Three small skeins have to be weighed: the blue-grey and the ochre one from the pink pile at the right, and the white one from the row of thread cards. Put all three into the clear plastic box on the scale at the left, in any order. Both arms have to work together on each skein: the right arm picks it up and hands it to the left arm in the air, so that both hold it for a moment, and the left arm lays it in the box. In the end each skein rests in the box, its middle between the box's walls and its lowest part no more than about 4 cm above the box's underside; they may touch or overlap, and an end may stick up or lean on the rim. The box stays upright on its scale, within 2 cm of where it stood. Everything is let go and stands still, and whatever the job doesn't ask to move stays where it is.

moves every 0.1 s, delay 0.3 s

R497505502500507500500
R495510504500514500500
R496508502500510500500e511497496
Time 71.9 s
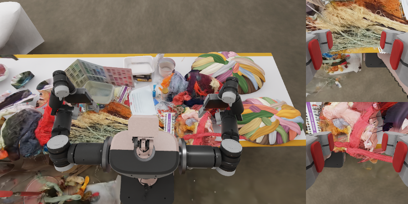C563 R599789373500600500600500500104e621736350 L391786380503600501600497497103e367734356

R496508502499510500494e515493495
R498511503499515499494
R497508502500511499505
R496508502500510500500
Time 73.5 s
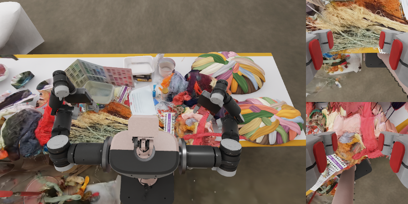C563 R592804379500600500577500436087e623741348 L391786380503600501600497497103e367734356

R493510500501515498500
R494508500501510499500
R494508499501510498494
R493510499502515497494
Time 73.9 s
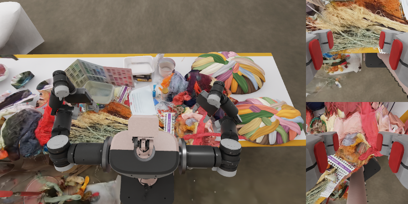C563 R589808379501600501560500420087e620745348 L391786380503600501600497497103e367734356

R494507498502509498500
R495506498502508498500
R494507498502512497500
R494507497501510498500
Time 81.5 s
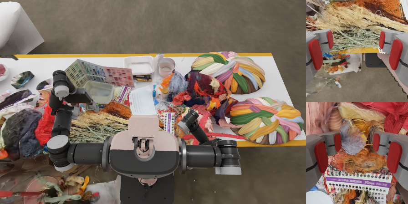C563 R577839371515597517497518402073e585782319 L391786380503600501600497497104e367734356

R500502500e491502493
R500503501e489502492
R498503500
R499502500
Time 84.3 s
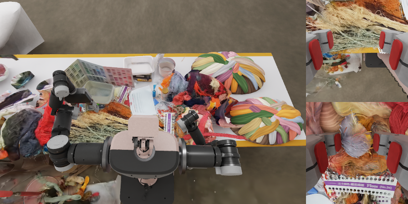C563 R576846372512598517494518402073e580785312 L391786380503600501600497497104e367734356

R500503500
R501503500
R501503500
R500502500
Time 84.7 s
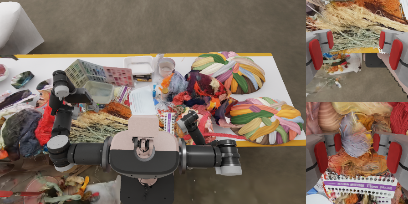C563 R576847372511598517494518402073e581785312 L391786380503600501600497497104e367734356

R500502499
R501503500
R501503500
hold
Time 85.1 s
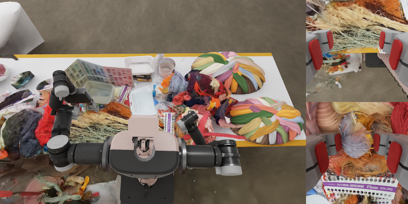C563 R576848372511598517494518402073e581785311 L391786380503600501600497497104e367734356

hold
hold
hold
hold
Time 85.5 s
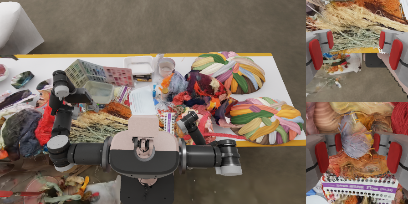C563 R576848372511598517494518402073e581785311 L391786380503600501600497497104e367734356

R500499501500500500489
R500498501500501500489
R499496501498501500500
R499493502496500500500
R498493504497500500500
R498494504498500500500
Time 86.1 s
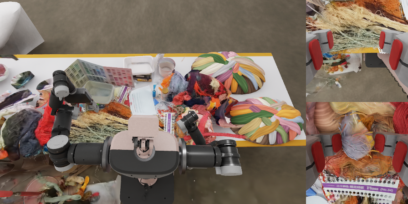C563 R576848372512598516493516402063e581785312 L391786380503600501600497497104e367734356

R499497502
hold
hold
hold
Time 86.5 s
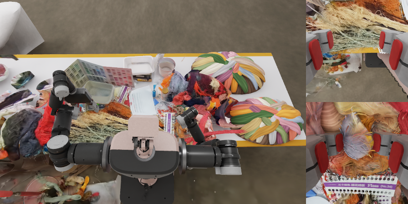C563 R576846373512599512493513401062e579783317 L391786380503600501600497497104e367734356

R499493500
R497487501
R494482503500500501495
R493478503500500501495
R493477504
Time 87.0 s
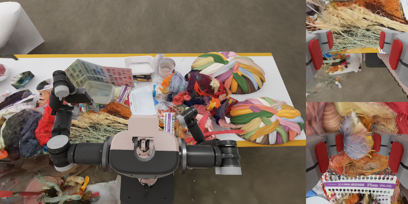C563 R576844372512599511492512401062e578781319 L391786380503600501600497497104e367734356

R492478504
R495487503e499494511
R498496501e504498505
hold
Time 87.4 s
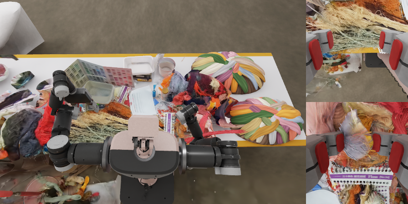C563 R573834374511599511492512401056e575778323 L391786380503600501600497497104e367734356

hold
hold
R496497502500499502500 L506500501500500499495
R493494503500499504500 L512501503500500497495
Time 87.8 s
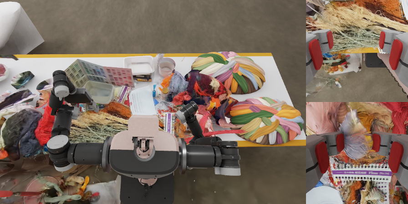C563 R572833374511599511492512401056e574777326 L391786380503600501600497497104e367733356

R491493503500500504500 L514501503500500497500e490494497
R491493503499500504500 L513501503500500497500e487491496
R491493503499499505500 L510501503500500497500
R491493503500499505500e504496508 L512501503500500497500
R491492503500500505500e505496508 L514501503500500497500
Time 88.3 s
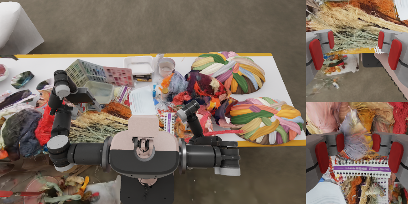C563 R569831375506599511493512401056e574775327 L397786381508600501600492497099e366733356

R496495503 L509500502e497496499
R495496503500500502500 L508500502500500498495e496496499
R491496503500499504500 L510501502500500498495
R490495503499499505500 L514501503500500497500
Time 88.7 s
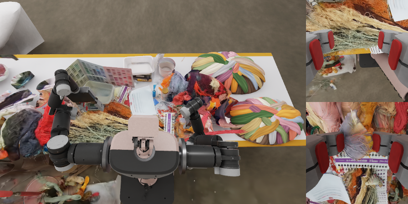C563 R566828376499599511493511401056e574773330 L402787382512599501599488497100e365732356

R490495503499500504500 L514501503500500497500
R490495503500500504500e505497506 L513501503500500497500
R490495503500499504500e508498506 L513501503499500497500
R492495504500499504500 L514501503499500497500
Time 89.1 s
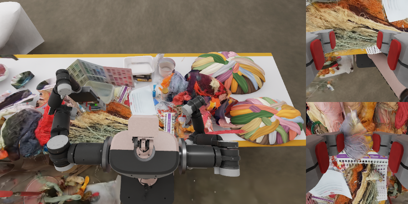C563 R562826377494599510493509401056e574772332 L407787383516599501599484497094e366732356

R494497503 L509500502
R492497503500500503500 L508500501500500498495
R489497504500499504500 L511500502500500497495
R487496504499499504500 L512501503500500497500
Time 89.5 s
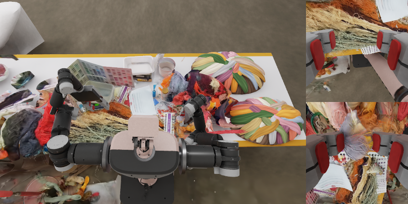C563 R559824379488599510493509401056e575771333 L412787384520598500598480497094e367733356

R487496504499500503500e506496506 L512501503500500497500
R487496504500500503500e509498506 L513501503500500497500
R489496504500499503500 L513501503500500497500e509507502
R488496504500499504500 L513501503500500497500e510507502
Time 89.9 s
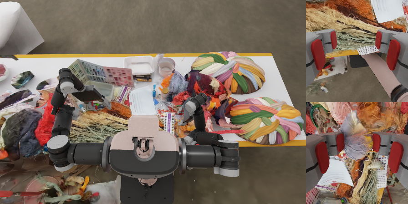C563 R553823380482598509493507401056e575770335 L417787385523597500597477497089e369734357

R489497504500500504500 L512500502
R489497504499500504500 L511500502500500497494
R488497504499499504500e508497505 L513501503500500497494
R487496504500499504500e510498505 L514502503500500497500
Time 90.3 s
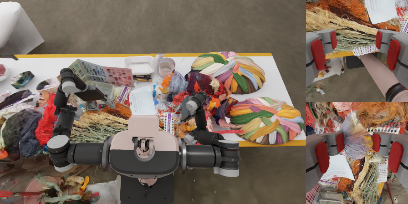C563 R549822382478597509493508401056e577768336 L422788386527596500596473497090e372736357

R490497504500500503500 L514501503500500497500
R488497504500500504500 L513501503500500497500
R487497504499499504500 L514501503500500497500
R488497504499499504500 L514501503500500497500
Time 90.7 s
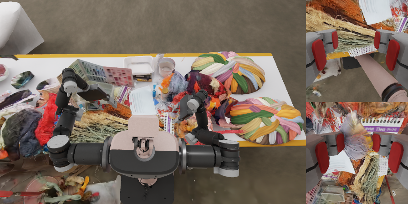C563 R544820383472596508494506400056e579768337 L427788387531595500595469498084e373737357

R493497503e508499503 L508500501
R492498503500500503500e510500503 L508500501500500498495
R491498504500500503500 L512501503500500497495
R488497504500500504500 L514501503500500496500
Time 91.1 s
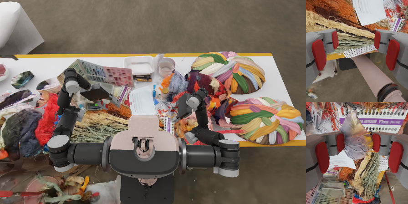C563 R539819385467594507494505400056e579767338 L432788389535594500594465498084e375738358

R487496504500499504500 L514501503500501497500
R487497503499499504500 L513501503500500497500
R487497504499500504500 L513501502500500497500
R488496504500500504500e508499503 L514501502500500497500
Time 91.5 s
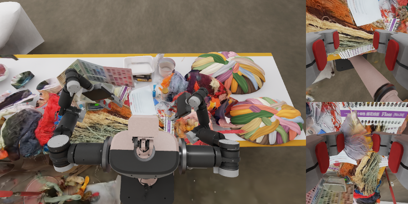C563 R534818387461592507495505400056e581766339 L438788390540592500592460497079e376740357

R493497502e510499503 L509501502
R495499503500499502500 L508501502499500498495
R489498504499499504500 L512501502499500497495
R487497504499499504500 L514501503500500497500
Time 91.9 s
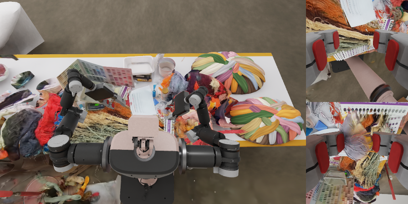C563 R529816388456590506494504400056e582766340 L443789391543590500590457498079e378741357

R488496504500500504500 L513501503500500497500
R488497504500500504500 L513501503500500497500
R487497503500499504500 L514501503500500497500
R487497504499499504500 L514501503500500497500
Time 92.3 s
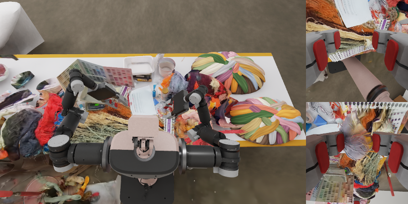C563 R525816390452588505495503400056e583765341 L448789392547588500588453498075e379742357

R492498502e506498503 L508501501
R493497502500500502500e507499502 L508501501500501498494
R491498504500500503500 L512500503500500497494
R488497504500500504500 L514501503500500497505
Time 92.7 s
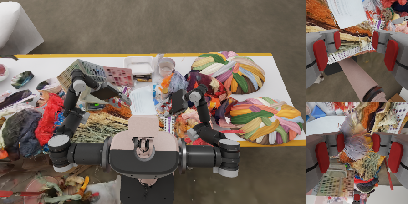C563 R520814392447585504496502400056e583764341 L453789393550586500586450498075e381744357

R487497504500499504500 L514501503500500497500
R487497504499499505500 L514501503500500497500
R487496504499499504500 L514501502500500497500
R488496504500500504500 L514501502500500496500
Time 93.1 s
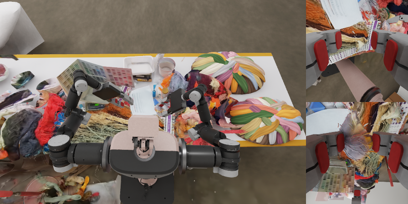C563 R515813393443582504497502400056e584764342 L459790394554584500584446498069e383745357

R492498502 L508501501
R492499502500500503500 L508501502499500498495
R489497504499499504500e505497503 L512501503500500498495
R488496504499499504500e505496504 L513501503500500497505
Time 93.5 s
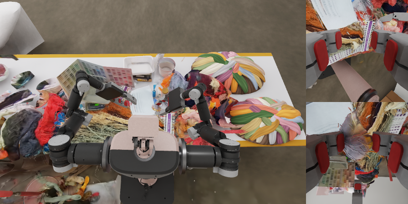C563 R510812395438579503497502400056e584763342 L464790395558581500581442498069e385747356

R489497505500500503500 L514501502500500497500
R487497504500499504500 L514501503500500497500
R488497504500499504500 L513501503500500497500
R489497503499500504500 L512501502500500497500
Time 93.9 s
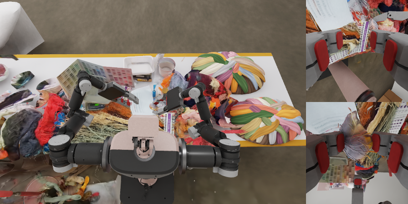C563 R505811397434575502497501400056e584762343 L469790396561579499579439498065e386748356

R492498502 L509501501
R497499501 L508501501499500498494
L508500502500500498494
Re506500501 L508500502500500498500
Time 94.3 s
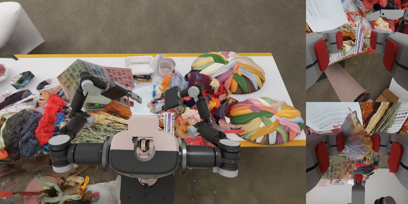C563 R501810398430572501498500400056e584762343 L474790397564577500577436498065e388750356

Re507500501 L508501502
L507501501500500499500
L506500501500501498500
L506500501
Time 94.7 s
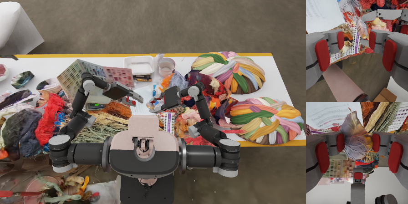C563 R500809398429571501498500400056e584761344 L477791398566575499575434498060e389750355

L505501501
L505501501500500499500
L504500501
L503500501
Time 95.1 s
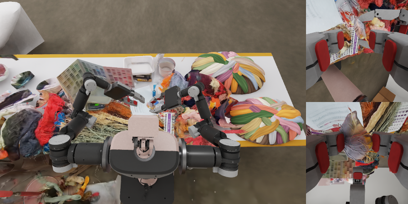C563 R500809398430571501498499400056e585761344 L480791398568574498574432498060e390751355

L503500501500500499500
L503500500
L503500500
L503500500500500499500
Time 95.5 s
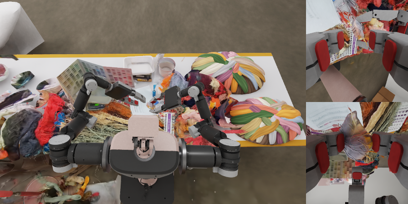C563 R500809398430571501498499400056e585761344 L481791399568573499573432498060e391751355

L503500501
L502501501
L502500501
L502500500
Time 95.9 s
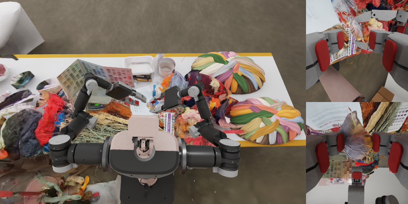C563 R500809398430571501498499400056e585761344 L482791399569572498572431498060e391751355

L503500500500500499500
L503500500
L502500500
L502500501
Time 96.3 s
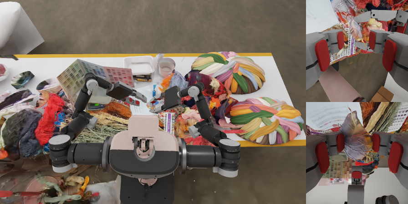C563 R500809398430571501498499400056e585761344 L484791399570572499572430498060e392751355

L502500501
hold
hold
hold
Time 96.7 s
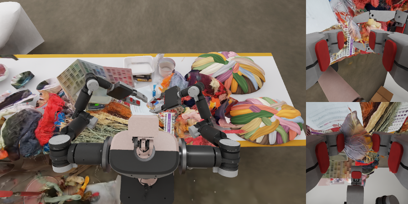C563 R500809398430571501498499400056e585761344 L484791399570571498571430498060e392751355

hold
L502503500495495499500
L503506500489489499500
L504509499488488499500
L505509499488488499500
L506510499489490500500
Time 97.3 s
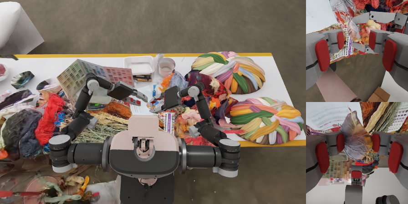C563 R500809398430571501498499400056e585761344 L485792399570571499571430506060e392752355

L507509500492492500500
L507508500494493500500
L505506499495496500500
L505505499
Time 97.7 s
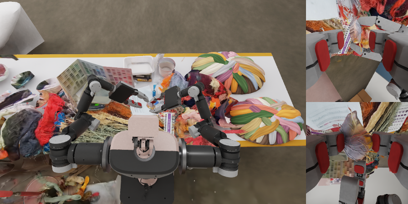C563 R500809398430571501498499400056e585761344 L487796399571570499567433531060e395755353

L505506500
L505505500
L504505500
L504505500
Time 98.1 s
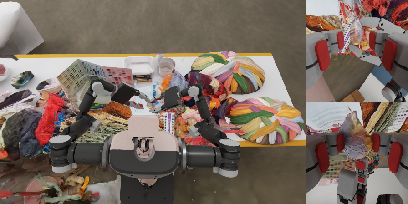C563 R500809398430571501498499400056e585761344 L490799399571570498566434536060e396756352

L504504499
L504503499
L503503500
L503503500
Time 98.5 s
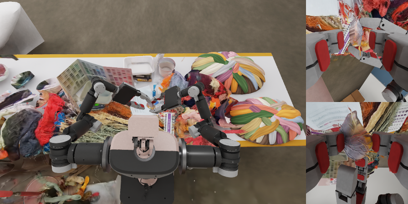C563 R500809398430571501498499400056e585761344 L492800399571570498566434536060e397757352

L502503500
L502503500
L502502500
L502502500
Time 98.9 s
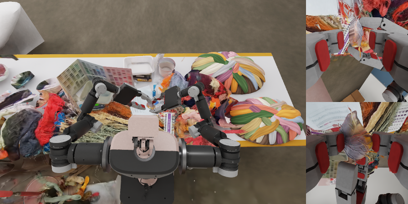C563 R500809398430571501498499400056e585761344 L493802399571570498566434536060e398757352

L502502500
L502502499
L501502500
L501502500
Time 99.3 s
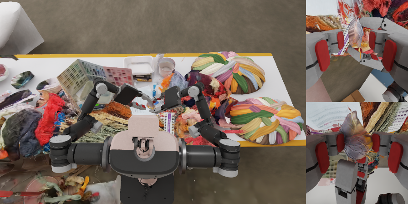C563 R500809398430571501498499400056e585761344 L494802399571570498566434536060e399757352

L502502500
L502502500
L501502500
hold
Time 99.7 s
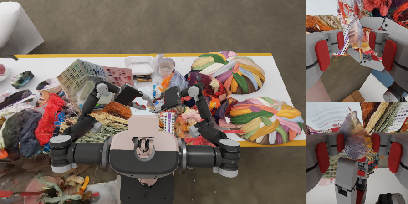C563 R500809398430571501498499400056e585761344 L494803399571570498566434536060e399758351

L501501500500500500472
L502501500500500500472
L501501500500500500487
L500500500500500500484
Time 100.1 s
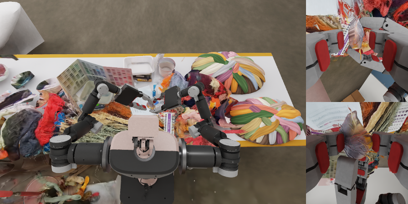C563 R500809398430571501498499400056e585761344 L495804399571570498566434536045e399758351

hold
hold
hold
hold
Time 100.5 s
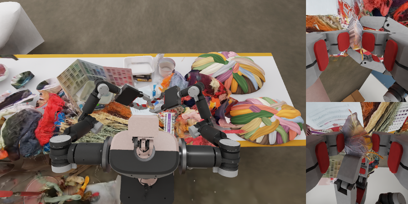C563 R500809398429571501498500400056e585761344 L495804399571570498566434536019e399758351

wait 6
R500500500500500500495
R500500500500500500495
hold
hold
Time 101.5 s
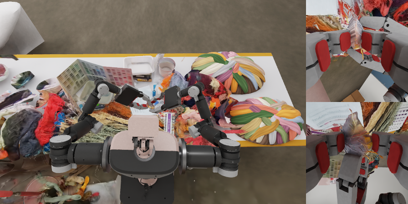C563 R500809398429571501498500400054e585761344 L495804399571570498566434536018e399758351

hold
hold
hold
hold
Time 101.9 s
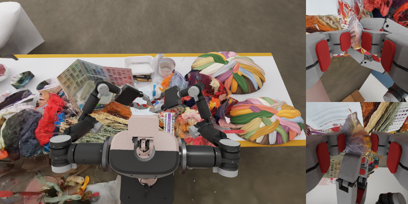C563 R500809398429571501498500400051e585761344 L495804399571570498566434536018e399758351

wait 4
R500500500500500500492
R500500500500500500492
R500500500500500500509
hold
hold
hold
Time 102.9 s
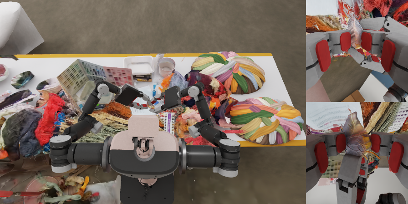C563 R500809398429571501498500400041e585761344 L495804399571570498566434536018e399758351

hold
hold
hold
hold
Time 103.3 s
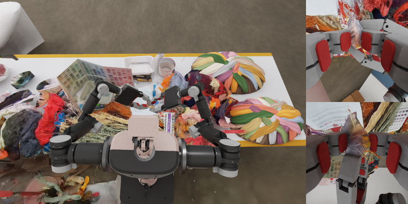C563 R500809398429571501498500400042e585761344 L495804399571570498566434536018e399758351

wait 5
R500500500500500500535
R500500500500500500535
R500500500500500500512
hold
hold
hold
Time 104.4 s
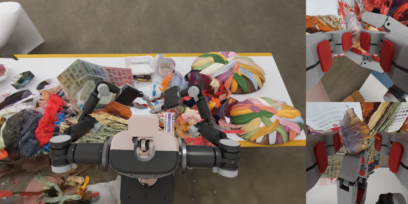C563 R500809398429571501498500400077e585761344 L495804399571570498566434536018e399758351

R514486500 L488490500501501500500
R528472500 L476480501501502501500
R525480500501500499500 L478485504502503502500
R517493499501501497500 L486494504503504502500
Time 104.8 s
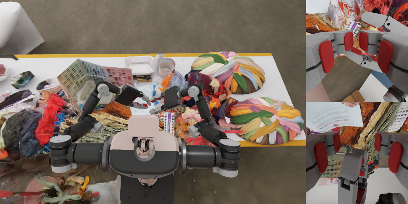C563 R501808398430571501498499400077e585761344 L494803399571570498566434536018e399757352

R514498497500501497500 L489498503503505502500
R514499497500500497500 L488499503503505503500
R514499497500501496500 L488498504503505503500
R511498498501501497500 L490499503503505502500
